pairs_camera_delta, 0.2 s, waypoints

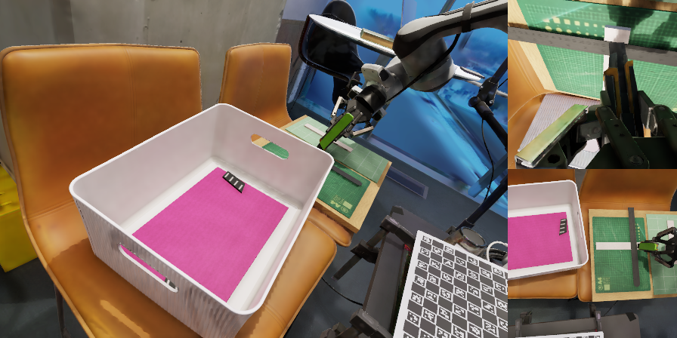R 232 -103 779, -73 68 5, 66 73 -20, 32. Camera 440, 27 -76 -60

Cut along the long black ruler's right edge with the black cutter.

position x=+1 y=+3 z=+0 rotation rx=+0.1 ry=+0.1 rz=-0.5 grip=-32
